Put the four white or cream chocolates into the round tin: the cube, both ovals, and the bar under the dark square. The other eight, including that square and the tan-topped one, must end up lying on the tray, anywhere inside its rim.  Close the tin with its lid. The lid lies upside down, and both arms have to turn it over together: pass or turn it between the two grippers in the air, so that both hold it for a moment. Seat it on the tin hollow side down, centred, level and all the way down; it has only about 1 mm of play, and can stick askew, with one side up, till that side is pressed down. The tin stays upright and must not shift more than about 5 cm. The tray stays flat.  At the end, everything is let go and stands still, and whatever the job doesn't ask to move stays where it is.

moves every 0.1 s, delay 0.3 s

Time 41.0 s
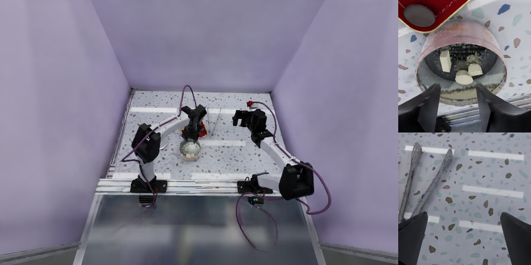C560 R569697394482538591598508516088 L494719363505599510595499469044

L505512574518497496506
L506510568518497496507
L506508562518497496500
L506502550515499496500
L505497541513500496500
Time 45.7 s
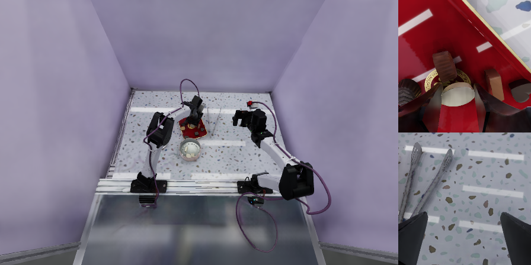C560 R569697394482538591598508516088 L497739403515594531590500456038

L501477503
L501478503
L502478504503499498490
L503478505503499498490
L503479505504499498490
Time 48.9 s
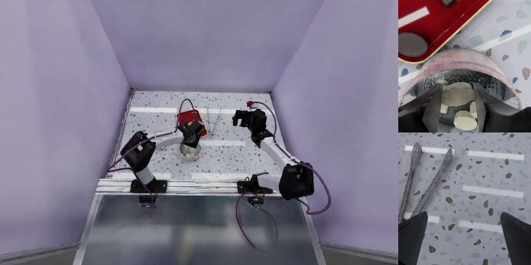C560 R569697394482538591598508516088 L496732362517589541593499464038

L498522495498499504514
L498522494498499504509
L497509494498499504508
L498491495
L500464499
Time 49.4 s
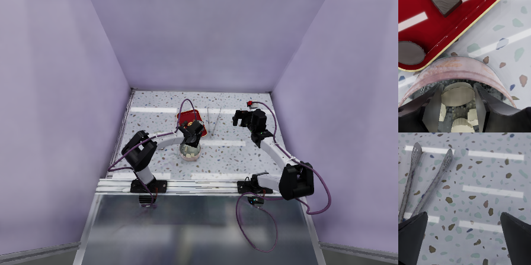C560 R569697394482538591598508516088 L497733363517589543594499465043

L500445500
L493436506
L481439509
L455461514499502500500
L435480521497504503500
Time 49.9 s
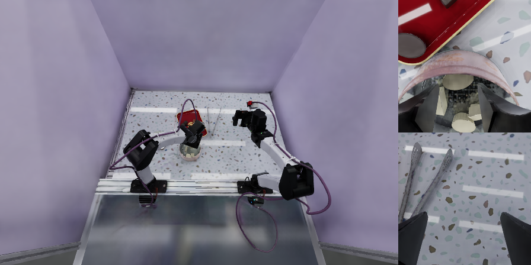C560 R569697394482538591598508516088 L497728363515590542594501466047

L426494525494515506500
L426502523491527509500
L438508516488540511492
L448510513486548513492
L459510513486553513490
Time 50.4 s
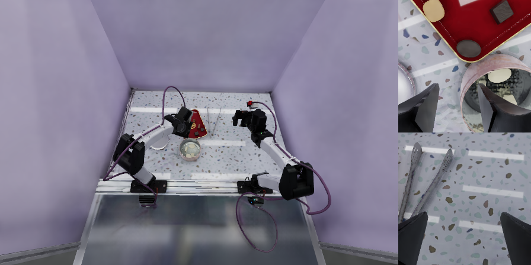C560 R569697394482538591598508516088 L478719373511590543595503469047

L463508513486555512495
L462507512485555512493
L460507512485554512495
L461507510485552511493
L461507507485549511500
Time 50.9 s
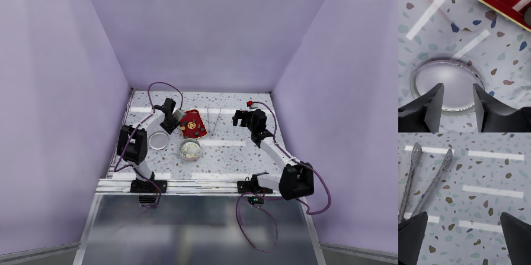C560 R569697394482538591598508516088 L456724381509597523570510429035

L468503504487541509500
L474501503489533507500
L484497499492523504500
L491496497494514502500
L495495495495508500500
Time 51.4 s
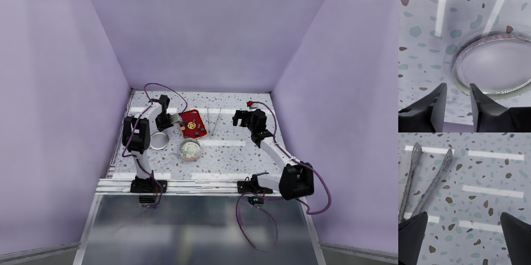C560 R569697394482538591598508516088 L442729387501600504521504402029

L496495495496505499500
L497495496496504499500
L497495496496503499500
L498496496496502499500
L499499496497501499500
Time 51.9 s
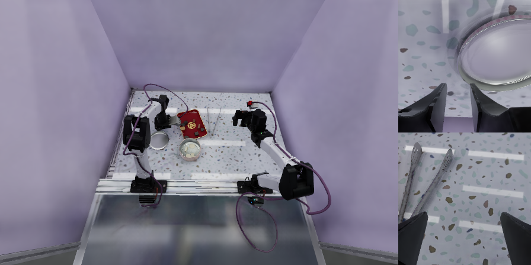C560 R569697394482538591598508516088 L440729388498600502511502401029

L501501495
L502501497
L502501499
L502501500
L502501500
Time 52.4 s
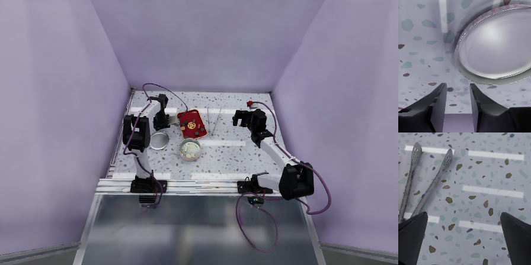C560 R569697394482538591598508516088 L439728387498600499508499400029

hold
hold
hold
hold
L500508502
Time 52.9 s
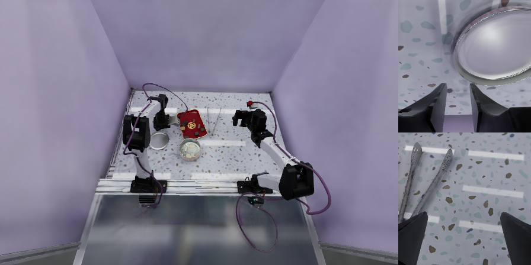C560 R569697394482538591598508516088 L440728387499600499508499400029

L501516503
L501523504
L501528504
L501528502
L501526502
L500522502
L501519502
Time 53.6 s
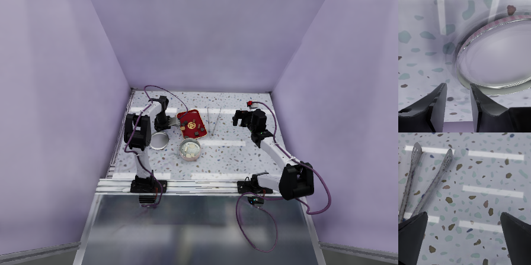C560 R569697394482538591598508516088 L440733387499600498508498400029

L501514502
L500509501
L500506501
L500504500
L500504499500499500482
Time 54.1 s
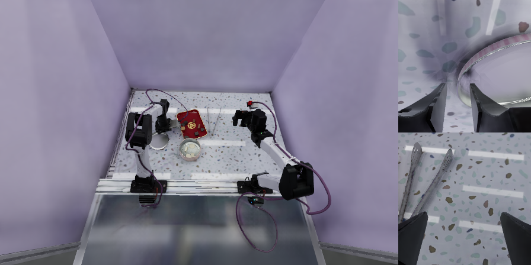C560 R569697394482538591598508516088 L440740388499600498508498400029

L500503498500499500482
L500503498500499500477
L500502498499500500489
L500500499500500500495
hold
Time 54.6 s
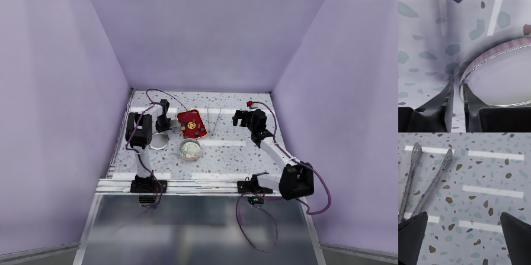C560 R569697394482538591598508516088 L440741388499600499508499400006

L500493500
L500486500
L500477500
L500468500
L500467501
L500466502
L501470503
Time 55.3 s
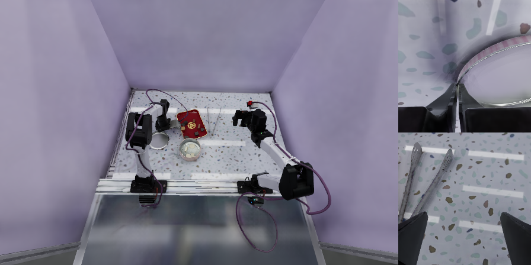C560 R569697394482538591598508516088 L440739387499600497508497400003

L500473502503500500498
L500476503504500500498
L501476505504500500498
L501477506505500499498
L501477506505500499498
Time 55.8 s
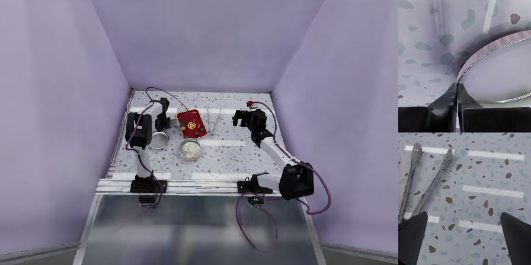C560 R569697394482538591598508516088 L440737387499600495508495400003

L501479505505500499498
L500486503503500500498
L500495501
L500503499
L500505499
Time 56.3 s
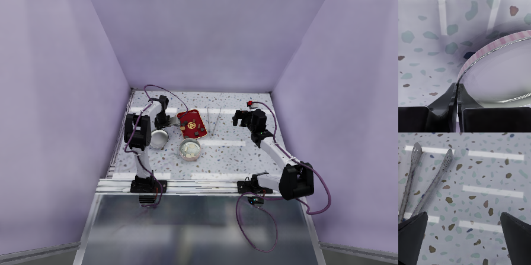C560 R569697394482538591598508516088 L440730389500600500508500400003

L500505500
L500505500
L500505500
L500505500
L500504499
L500504499
L500504499
L500503499
hold
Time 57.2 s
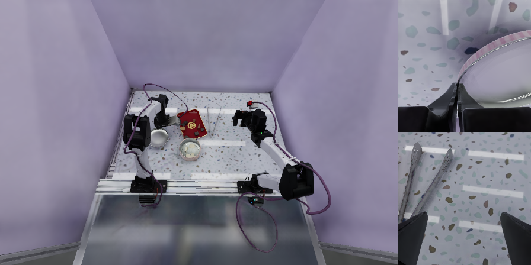C560 R569697394482538591598508516088 L440730388500600500508500400003

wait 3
R493500497500497501500 L503489500
R487499495499493503500 L506479500
R473499489499486506494 L514461501503496495498
R462498484498481508495 L521447500506491490498
R448497478497474511491 L528446498511484481498
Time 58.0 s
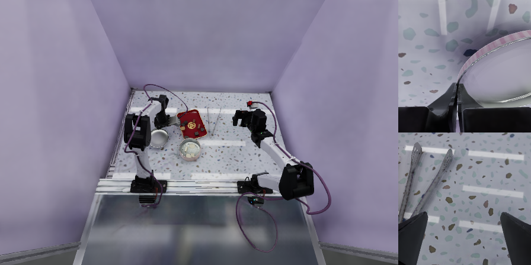C560 R568697394481538591598508517088 L440730388499600499509499400003

R440496473496470513494 L532446497516478474498
R436497470495467515491 L534452498520474468498
R434496468495466516494 L535462500521472465498
R434496468495465516491 L532474504521470463498
R433497470495465517494 L530478511523469462498
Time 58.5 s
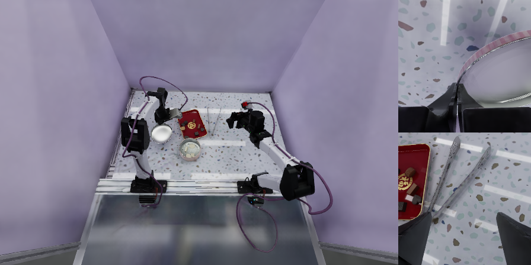C560 R552696388453536581588519543077 L448713389515598512526508404003

R435496471495466516492 L531476517525469462498
R437492473496467516495 L533470521528469462498
R443488478498472515493 L537464524530470462498
R449484485500477513500 L539461524531470461498
R457484493502483511500 L545458522529474465498
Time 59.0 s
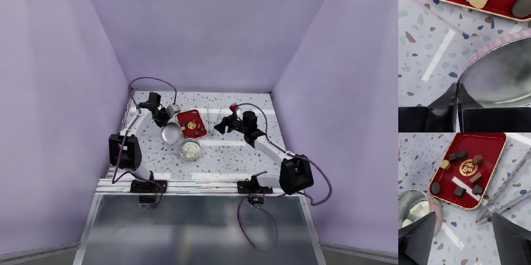C560 R531698378423532556564535568066 L455711385536586537560509420003

R462486499502488508500 L548456519527477469498
R471489503502493506500 L540457518523483477499
R478490504502496505500 L529462515519487484498
R487491503502498504500 L514468515515490490498
R492491504502499503500 L504474514512493493498
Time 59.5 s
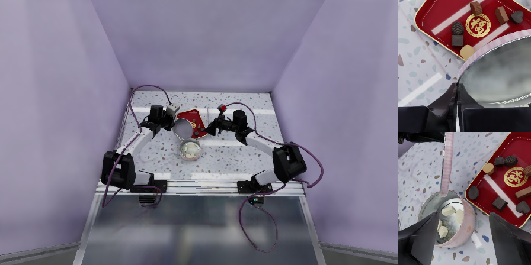C560 R515698374409524535542543580061 L470707385545560566583499444003

R494492504 L500478511510495495499
R495493503 L500480509510497496499
R495494502 L501480508510498496499
R496494502 L501480508510498497499
R496495502 L501482508509499497499
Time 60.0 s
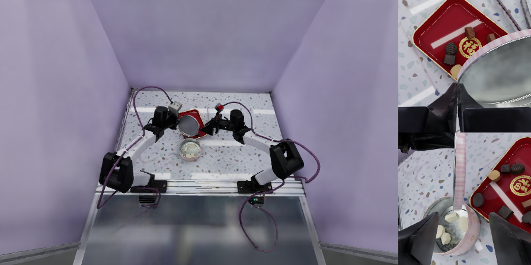C560 R511697374408522533539543581061 L475703387544552573587495452003

R498497502 L502485507508499498499
L502491505505500498499
L501496503
hold
hold
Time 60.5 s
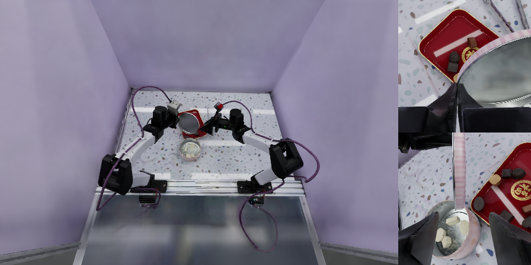C560 R510696375408520533539543582061 L475699388544546577588496453003

hold
L500502499
L500502499
L500502499
L500502499
L500502499
L500502499
hold
L509502498
L518501496499502500499
L523501496
L522501497499501499499
R500500499500500500486 L513501502
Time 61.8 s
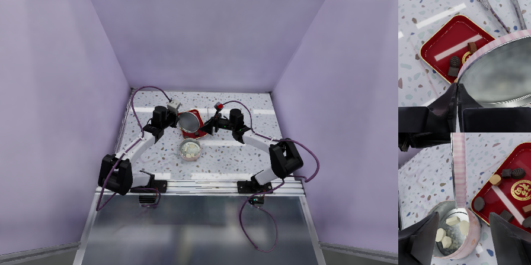C560 R510696375408520533539543581061 L476698389544544578588496452003

R500500499500500500486 L506500505
R500500499500500500476 L501498507
R500500500500500500485 L501496507
R500500500500500500475 L502496506
R500500500500500500484 L502496506
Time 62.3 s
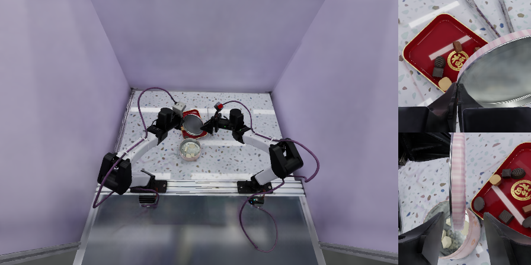C560 R510696375408520533539543581046 L482699386547545576586495450003

R500500499500500500478 L502496506
R500500500500500500488 L502494505
R500500500500500500493 L502492504
R500500500500500500494 L502492503
R500500499500500500494 L502492503
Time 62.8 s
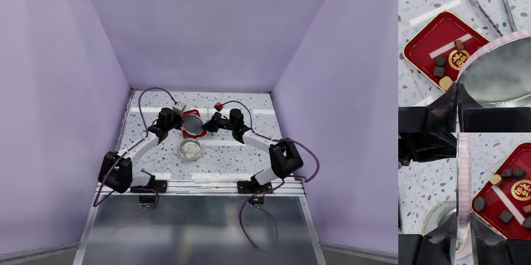C560 R510696375408520533539543581015 L482700387546546576587495451003

L502493502
R500502498 L502495502
R501502498 L502496501
R501503498 L502496501
R501503498 L501496501
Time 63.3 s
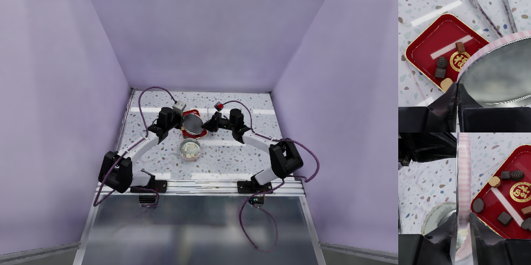C560 R510695376408519534539542582015 L482699387545546577587495451003

R500503498 L501497501
R500503498 L501497501
R500503498 L501497501
R501503498 L501497501
R500503498 L501497501
R500503498 L501497501
R501503498 L501497501
R500503498 L501497501
R500503498 L501497501501500499519
R500502498 L501497501501500499519
R500502498 L496493492501500500516
R501499502 L487501479497501502500
R500498501 L470501476496500503506
R500498502 L455502475495500504506
R500499499509498499490 L442514481492500506511
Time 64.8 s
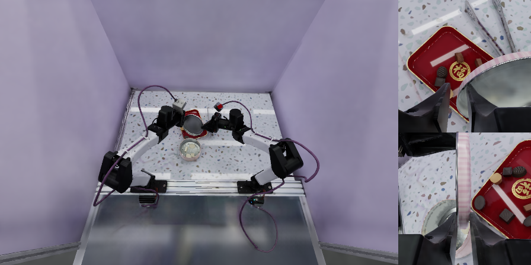C560 R510696375408521533539544581015 L483694389547540579587495451020

R499501496517496497490 L439529484488501508507
R497504490533491494490 L454538484486504508508
R494502486548487492490 L469539482485506507500
R493498484561483491490 L486534480487507506500
R493492485570481491490 L493531481488506505500
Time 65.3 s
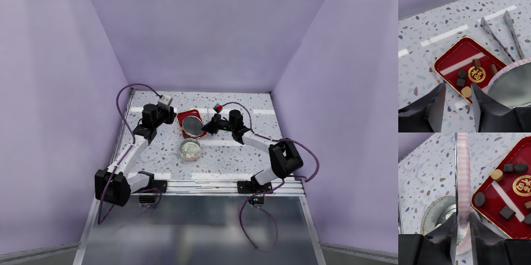C560 R510700372407523530537538585015 L465683388543533584590496456032

R493490488574481491490 L496528483490505504500
R494494489576481490490 L495527484490504504500
R494496489576481490490 L494526485490502504500
R495497489576482490490 L494526486490502504500
R496497490575483490490 L495525486491501503500
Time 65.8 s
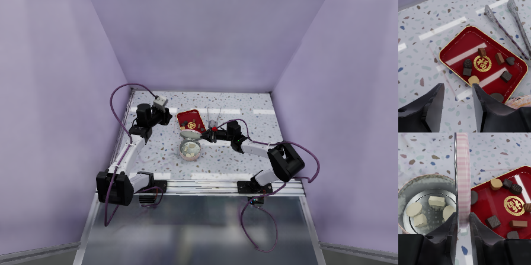C560 R507705362404519519515481597015 L463685387546536581588496452034

R495496490575483491490 L496522488492501503500
R495494492568485492490 L498519490493501502500
R495493494561486494490 L499516493494500501500
R497492498549491496490 L499511496496500500500
R498493501539494497490 L500506499
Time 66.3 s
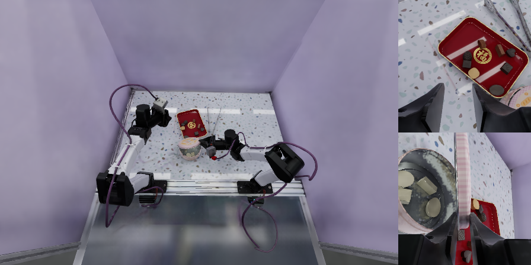C560 R505711353403523505482415549014 L461689384547541578587496450035

R499493504526497499490
R499493506517499500490 L501499502
R500494507511501501490 L501499502
R500495507508502501490 L501499502
R500495507506502501490 L501499502
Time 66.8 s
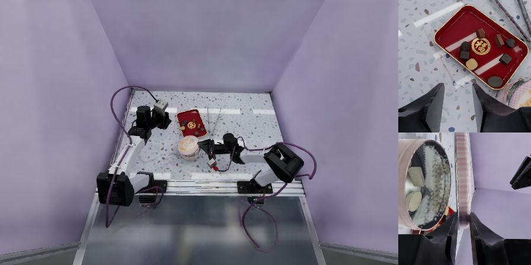C560 R504710350403525503475404510014 L461692383546544577587495450034

R501496507505503501490 L501499502
R501496506504503501490 L501499502
R501497505502502501490 L500499502
R501499503
hold
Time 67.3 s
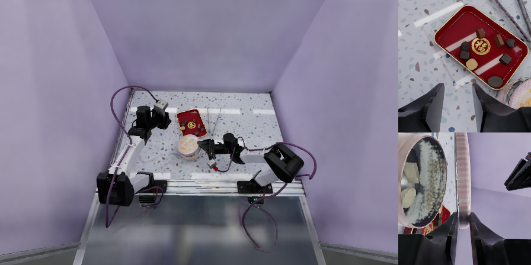C560 R504709351403525504475403504014 L461692383546544577587495450034

hold
R500502499
hold
hold
hold
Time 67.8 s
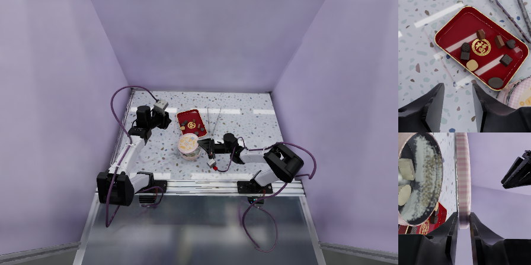C560 R504709351403524506476403502014 L461691383546544577587495450035

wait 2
R496508502
R493515504
R493522504
R496521503
R497508502503500503490
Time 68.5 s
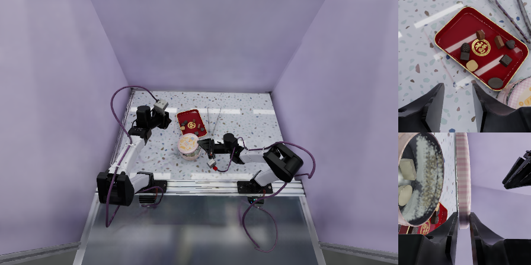C560 R504710352403524506476403503014 L461691383547544577587495450035

R497498501503500503490
R499495500502500502490
R501495500
R505495500
R508495499
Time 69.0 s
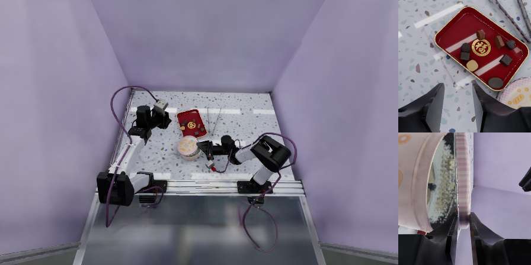C560 R503718353404526506475403504014 L461691383547544577587495450035

R510495499
R512495498
R512495498
R511496497
R507496498
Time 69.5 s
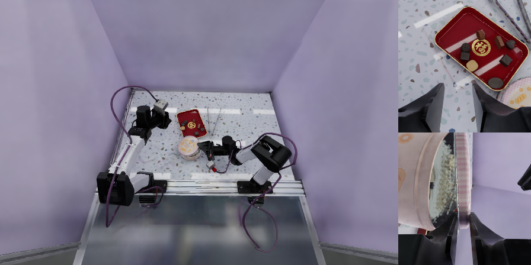C560 R505718352403525506475403503014 L461691383547544577587495450035

R504496498
R502496498
R502496498
R502496498
R501496498
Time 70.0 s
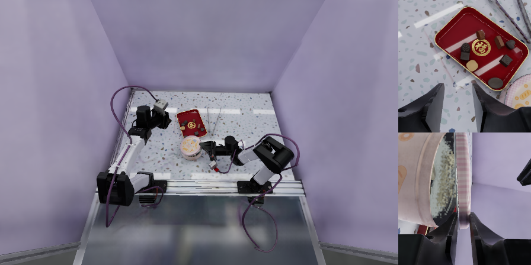C560 R507718352403525507476403503014 L461691383547544577587495450035

R501497498
R500498498
hold
hold
hold
hold
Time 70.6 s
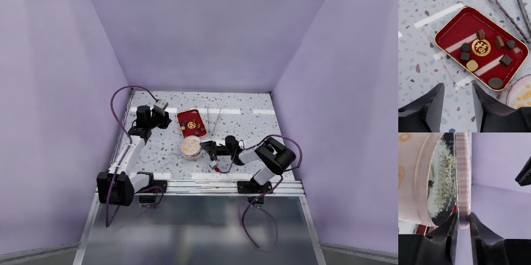C560 R508717352403525505476403504014 L461691383547544577587495450035

hold
R500500501501500501514
R501501501501500501507
R503504500501500501507
R506508500
R509511499
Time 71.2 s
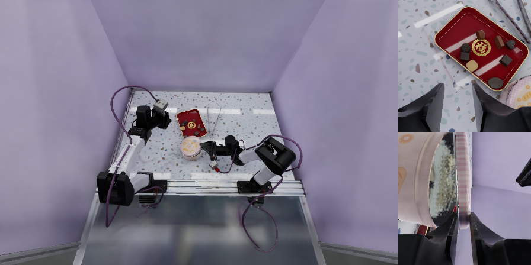C560 R508717352403525505476403503019 L461691383547544577587495450035

R511512499
R513509499
R515506498
R520501495
R525495492
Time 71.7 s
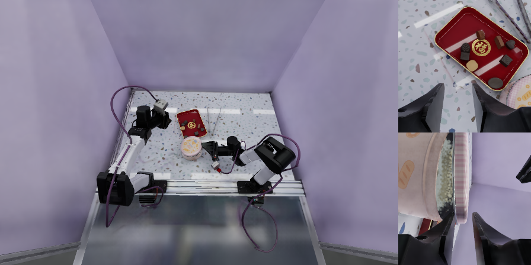C560 R511718352403524506476403503022 L461691383547544577587495450035

R522488478500494500509
R517488466499490499509
R510495456496487497514
R507504454493487496508
R505513462491490494508
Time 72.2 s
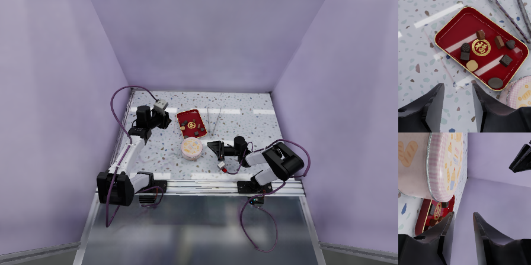C560 R519714351402521507479402498027 L461691383547544577587495450035

R503517468490492494500
R502519478491495494500
R501518485492496495500
R501517491493498495500
R500514493494498496500
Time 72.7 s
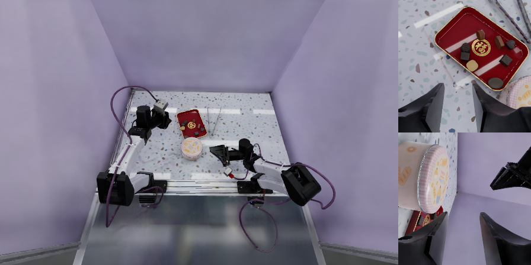C560 R522708339402520497481402494039 L461691383547544577587495450035

R500512494494499497500
R499511495495499497500
R499510495495499497500
R500509497496499498500
R500506499497500498500
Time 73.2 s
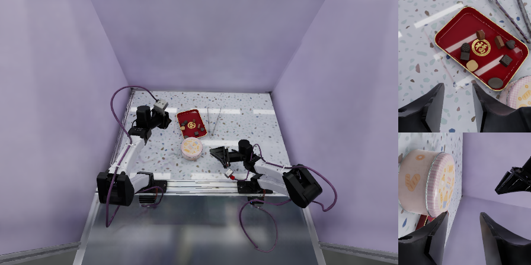C560 R522710337403522495479402496039 L461691383547544577587495450035

R500503500
hold
hold
R500498501
R500498501
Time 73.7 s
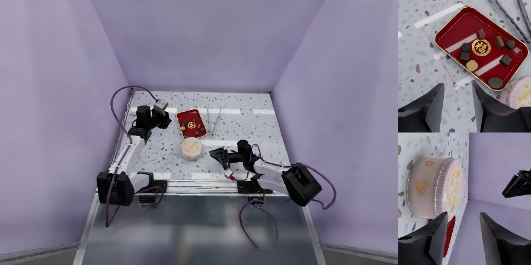C560 R522713336403524492476403500039 L461691383547544577587495450035

R500498501
R500498501
R500498501
R500498501
R500498501
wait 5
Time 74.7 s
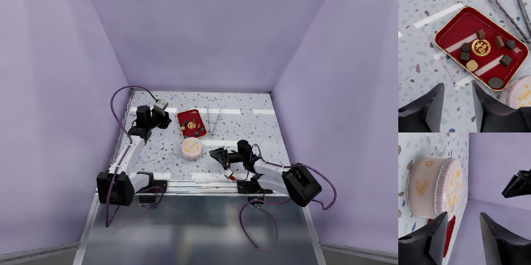C560 R522712336403524492476403500039 L461691383547544577587495450035

hold
hold
hold
hold
hold
